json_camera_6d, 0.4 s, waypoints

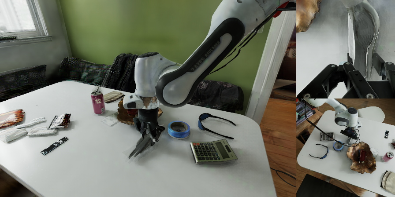R 2 172 624, 1 90 44, 78 27 -56, 41. Camera 453, -2 -90 -44
{"arm": {"position": [0.002, 0.172, 0.624], "rotation": [0.624, -0.349, 0.699, 0.781, 0.267, -0.564], "gripper": 0.041}}

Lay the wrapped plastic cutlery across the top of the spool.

{"arm": {"position": [0.045, 0.091, 0.613], "rotation": [0.626, -0.353, 0.696, 0.780, 0.253, -0.573], "gripper": 0.001}}
